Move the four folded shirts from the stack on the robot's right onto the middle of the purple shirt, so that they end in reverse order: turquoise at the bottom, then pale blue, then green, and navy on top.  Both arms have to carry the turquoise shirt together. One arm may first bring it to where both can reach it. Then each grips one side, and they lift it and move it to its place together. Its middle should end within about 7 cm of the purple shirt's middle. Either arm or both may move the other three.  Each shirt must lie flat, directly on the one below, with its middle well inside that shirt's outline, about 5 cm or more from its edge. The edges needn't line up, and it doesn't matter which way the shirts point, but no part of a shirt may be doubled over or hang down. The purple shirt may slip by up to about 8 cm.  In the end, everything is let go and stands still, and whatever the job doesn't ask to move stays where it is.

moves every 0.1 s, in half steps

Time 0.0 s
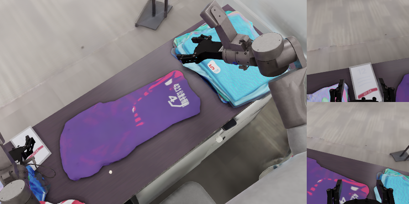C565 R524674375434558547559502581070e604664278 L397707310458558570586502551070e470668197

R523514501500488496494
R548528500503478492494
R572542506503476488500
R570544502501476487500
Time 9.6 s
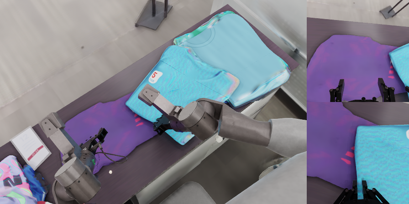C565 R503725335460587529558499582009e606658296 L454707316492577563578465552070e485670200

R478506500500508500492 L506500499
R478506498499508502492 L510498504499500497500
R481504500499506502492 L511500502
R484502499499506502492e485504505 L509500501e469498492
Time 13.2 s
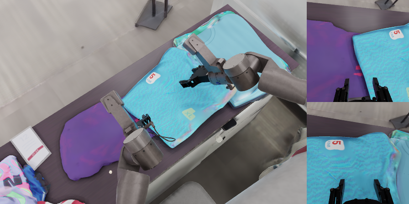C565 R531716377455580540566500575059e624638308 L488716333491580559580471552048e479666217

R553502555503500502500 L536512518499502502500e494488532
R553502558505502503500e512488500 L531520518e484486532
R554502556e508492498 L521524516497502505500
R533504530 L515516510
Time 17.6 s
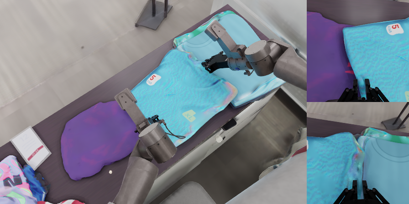C565 R545718391453578542567500574010e626634309 L495720336490582556580474554014e469660227

R481430497 L493416507507502500490
R475432494503502502492 L479426496504504500490
R469434489505504503492 L469432489504506500490
R474452495505502503492 L479454496
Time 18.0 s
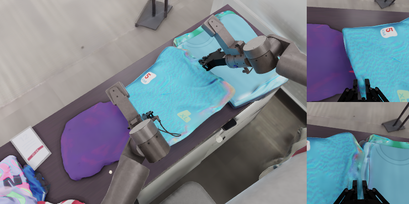C565 R541708387453578543568501573010e629630309 L490709333490581557581473552014e464659225

R488472507 L495476504
R499484513e499506497 L503488507
R499484513e499506497 L503490507
R497484512 L503490507
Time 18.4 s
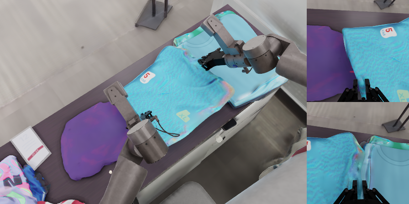C565 R541708387454578543568500573010e629631308 L490708333491581558581473551014e463659225

R497484512 L503490507
R497486512 L501492506
R496490510 L502494504
R498492506 L504498500
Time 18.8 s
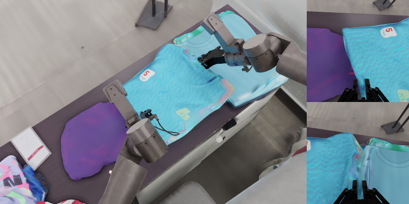C565 R540706388453577544568500573010e629631308 L489707334490581558582473551014e463659225

R500496504 L504500500
L504500500
hold
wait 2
R481492481500502500492 L479494484
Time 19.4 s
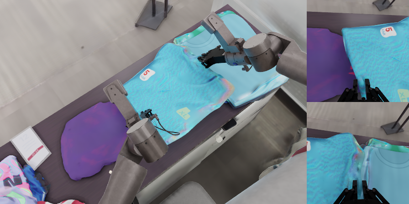C565 R540706388454577544569499573010e628632308 L490706334491580559582472550015e462659224

R463484465500506500492 L457486470500504500490
R447486449499506502492 L437490465500506500490
R446494447 L434496465500506500490
R446500447499504502492 L436500463500506500490
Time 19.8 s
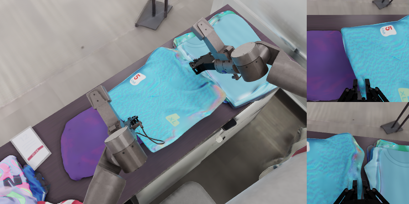C565 R533703381456577547572499570009e627636306 L480705328494581559584472547015e455658217

R446502447499506502492e471552474 L434500462500506500490
R445504446499506502492 L433502464499504502490
R444502447 L433504464499504502490
R447516449499504502492 L436516466500504500490
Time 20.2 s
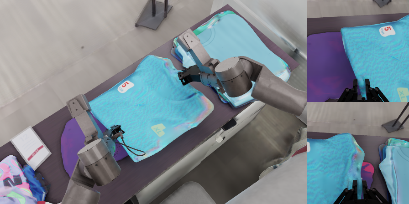C565 R522704371458576549575499566009e620646301 L467705321497581559586472542015e445655207

R450528452499504502492 L436528466499504502490
R458546459 L448546469
R467556467498502499492 L457556475499502502490e495500466
R483562478e474526481 L471562479e506506475
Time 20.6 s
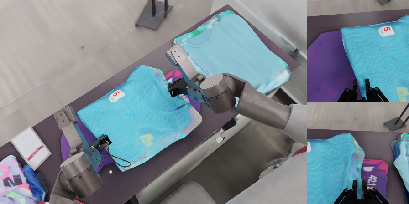C565 R515713364459576550577499564009e614653297 L459714316499580559588472539015e442653200

R488556485 L479556484
R496548491 L488546490
R498530492 L491530492
R498524492 L492524495
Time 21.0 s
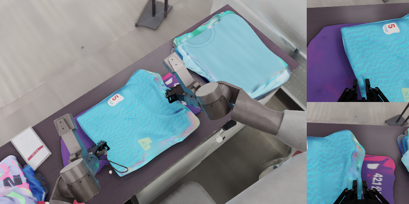C565 R514720364459576550577499564009e611655296 L457721315499581559587472540015e443654199

R499524494 L490522496
R498526492 L492524495
R498522492 L493520496
R496520491 L495516497
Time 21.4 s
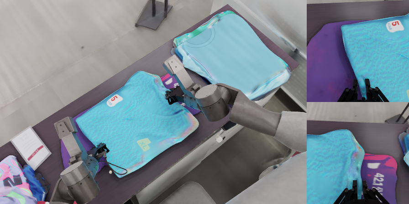C565 R514724364459576550577499564009e611656295 L456725314499581559587472540015e443654199

R498520492 L495514497
R496520491 L494514498
R496518491 L494516498
R495514490 L496510500
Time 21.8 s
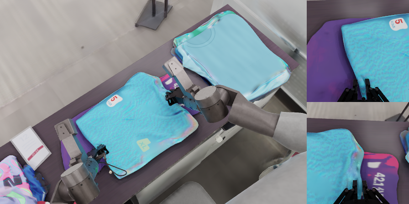C565 R514726364459576551577499563009e610656295 L456727314499581559587472540015e443654199

R496508488 L497504498
R496506488
R496504488
R496504488
R498504489
R496506491
R498506492
R498504492
R497504493
R499504494
R499502494
R498502496
R498502496
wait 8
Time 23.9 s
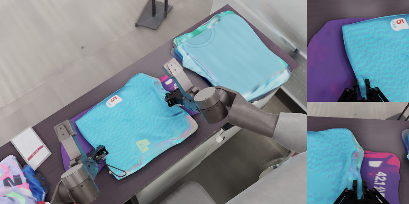C565 R514727364460576550577499564009e610656295 L455728313498581559587473540015e443654198

R499494497499500502540 L502492501500500500540
R499486497499500502540 L501486503500500500540
R519470515502500501540 L480468490501498503535
R545460538504502498520 L452456479502494508515
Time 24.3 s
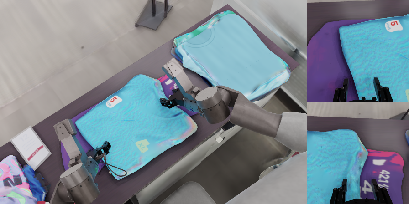C565 R514724362457577547576502565052e612655296 L455724313498580559587473540054e442654197

R562464552504502498507 L437452472501492510500
R563470550 L441454469502492508500
R569482551507502497500 L441454469502492508500
R568490550506500499500 L442454468501492510500
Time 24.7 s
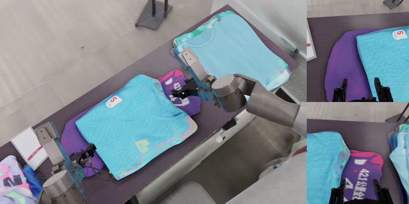C565 R524720368456577547575502567056e620648298 L445714307491579561587476544055e438650190

R570496550504498498500 L441454469501494510500
R573496554505498496500 L441452469499494509500
R571494552e527470506 L439454468499492509500e490482467
R571494552504500498500e524472503 L440450471501492510500e491482466
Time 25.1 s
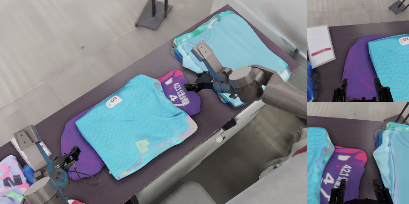C565 R535720374455577545572502569056e626642300 L435705302485578561586480546055e435645184

R549494538 L461472480500494507500
R545498538505500496500 L464476482501496506500
R539500535 L464474479501496506500
R548502540 L456470479500494507500
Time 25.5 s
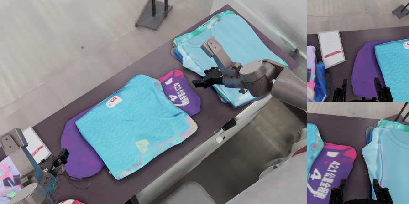C565 R542721378454577544571502570056e628639300 L429699299481577561586483548055e434642180

R533498530 L473482487500496504500
R521504523 L477486488500496504500
R513510520504500498500 L477486488
R511512519 L475486487
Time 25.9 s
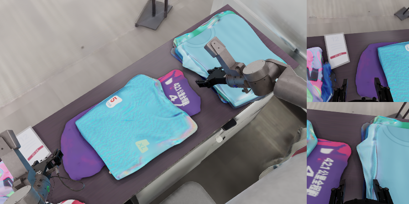C565 R545724380454577544571501571056e628638301 L426696297479576561585484549055e433641178

R509506520 L476488489498496503500
R509504520 L479488492
R508506517 L479488492500498504500
R510506518 L477486492
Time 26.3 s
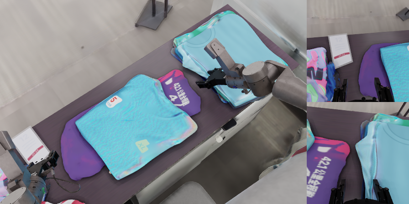C565 R545726380454577544571501571056e627639301 L424694296478576561585485550055e432639177

R508504517 L479488492500496504500
R509502515 L484492495
R511502512 L488494497
R511500512 L489498495
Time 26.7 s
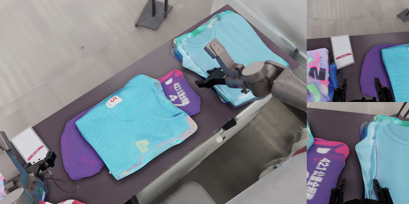C565 R545727381454577545571501571056e627640301 L423693295477576561585485551055e432639176

R512500510 L488498497
R512500510 L488498497
R512500510 L489498498
R512500510 L490498496
R509500508 L494498498
